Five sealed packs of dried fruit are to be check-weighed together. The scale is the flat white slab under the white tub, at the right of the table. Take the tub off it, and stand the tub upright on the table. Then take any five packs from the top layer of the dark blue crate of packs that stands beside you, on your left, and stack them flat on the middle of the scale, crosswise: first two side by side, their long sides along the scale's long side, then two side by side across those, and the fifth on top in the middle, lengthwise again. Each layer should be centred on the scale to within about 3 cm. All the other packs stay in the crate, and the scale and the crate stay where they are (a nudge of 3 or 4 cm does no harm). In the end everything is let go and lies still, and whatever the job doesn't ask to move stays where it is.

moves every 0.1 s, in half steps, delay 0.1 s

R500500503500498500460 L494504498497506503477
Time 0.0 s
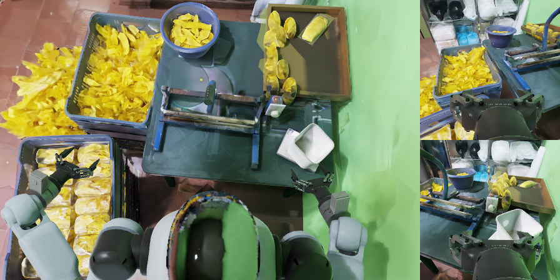C573 R587771311482557580598503520104e578726164 L390773322533559574591502458104e414748194

R502502504500496500460 L490508497495514506477
R504504511500490497460e549484509 L475520493490528512482e409438501
R506506515499488494475e565480515 L463530488486538517494e382414509
R509510518498482493487 L451538484482542522500
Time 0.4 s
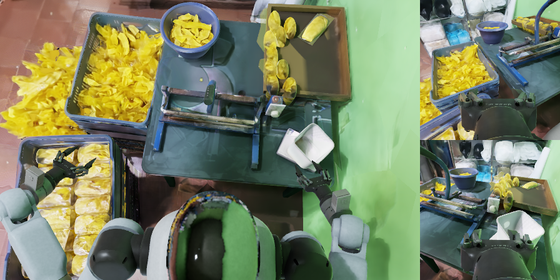C573 R587771313479557579597501525060e583725166 L387775322539564566583506445081e403741195

R511512522498478493494 L453540482481544520500
R516512528498474490500 L453538485482544522500e397404550
R516514531498474490500e589480549 L450538485482544522500e403394552
R517512530499476492500e583478550 L451540481481544523500
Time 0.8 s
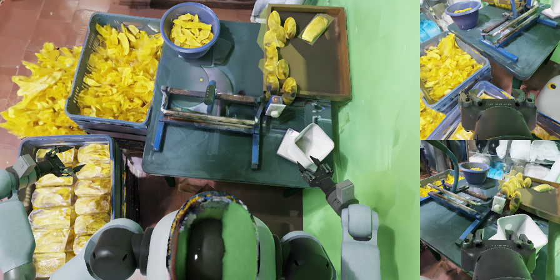C573 R588773318469560574591497541051e598722172 L379781320546577544559510420081e382724204

R513514526498476493500 L451538481481544523500
R511512522498480493500 L451536484482544522500e439408577
R511510522498482493500 L452534486482544522500e446400582
R507510516499486494500 L454532483482538522500
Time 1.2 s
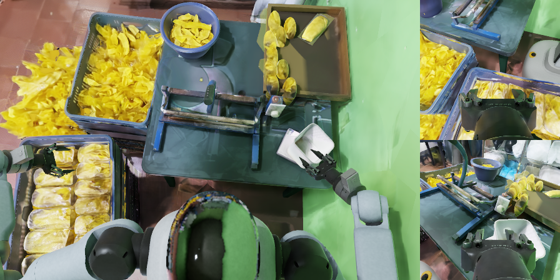C573 R590775323461562568583493555051e612719182 L370787317543588519528507404081e369707218

R509506515499490494500 L460530483485532519500
R505506507498492499500 L473520488491522511500
R503502505 L482512493492514506500e489460535
R502504501 L491508495496506502500e494470521
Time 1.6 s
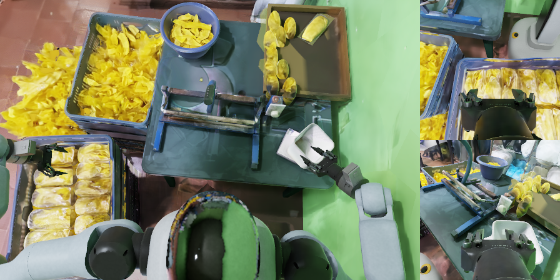C573 R592776325458563565579491560051e617718186 L364792315536593503507501400081e364696229

L496502499
L497502497
hold
hold
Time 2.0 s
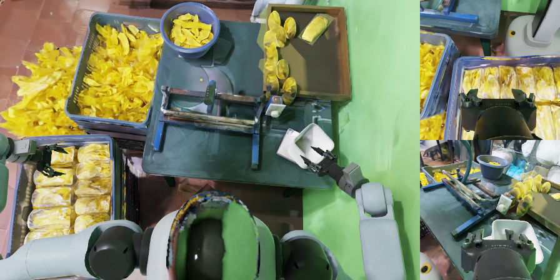C573 R592777325457563565579491561051e617717187 L363792314535594501505499400081e363693232

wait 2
R498516506497498495500
R495534509492498491500
R492544509489498491500
R492546509491500492500
R495542509495500496500
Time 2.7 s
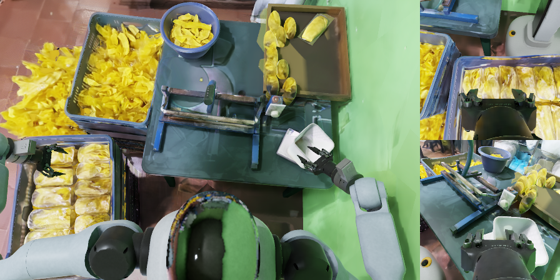C573 R590783327460569561578490562051e621717191 L363793314535594501505500400081e363693232

R496536505
R502530504
R500526503
R500516503
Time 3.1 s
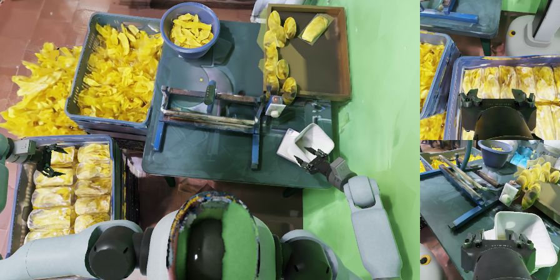C573 R589790328460570560578491562051e622718194 L363793314535594501505500400081e363693232

R502506501e506494505
Re506492502
hold
hold
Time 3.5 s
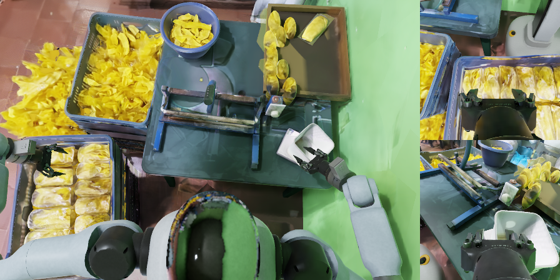C573 R589791328460570560578491562051e623718195 L363793314535594501505500400081e363693232

hold
R501502498498500499460
R501500498500500500460
R500500500500500500460
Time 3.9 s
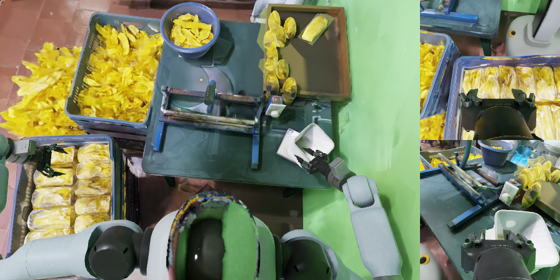C573 R590791328461570560578491562031e623717195 L363793314535594501505500400081e363693232

R500500500500500500479
R500500500500500500493
hold
hold
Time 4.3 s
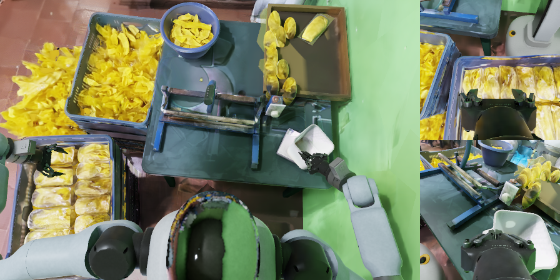C573 R590791328461570560578491562003e623717195 L363793314535594501505500400081e363693232

hold
R500478500 L500506500
R498458499 L499512502
R453434498501496498498 L498528499
R410426493500492500498 L496540499
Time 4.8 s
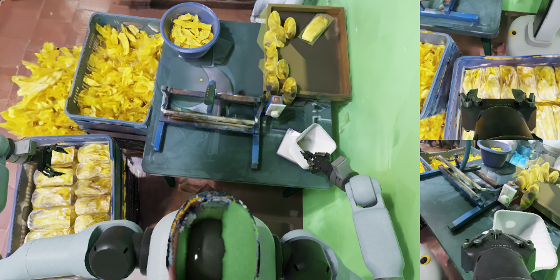C573 R589786328461571559578491562003e623716195 L363794315536593502505500400081e363692233

R364446489502486501498 L493558496
R352476488503486500498e523490532 L491570498497498503500
R339494485502484501498e532490552 L489578494
R341498486500484500498 L491580492
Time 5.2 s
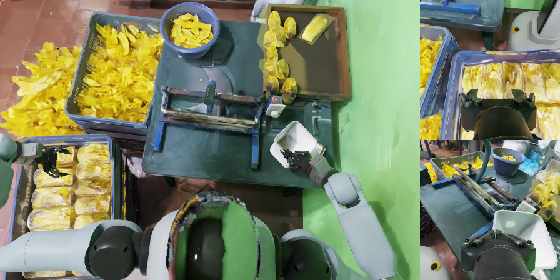C573 R565779326458571557574490567003e625716199 L362806316535593503506501400081e362687243

R341498489502484501498 L485578490
R341496492502484501498e513548601 L482578488
R345504497502484501498e523528640 L483570486e518514579
R348514497502484501498 L486562486e516526557
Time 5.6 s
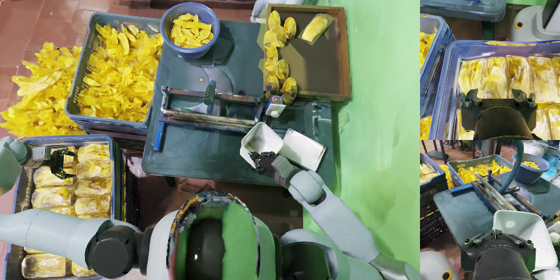C573 R534780324453571552568491573003e628723216 L361821317535594503506501400081e365681263

R383546497500488500498 L489548494
R413576499501490498498e472556578 L494538498
R457570499 L493524499
R490550500 L496514499
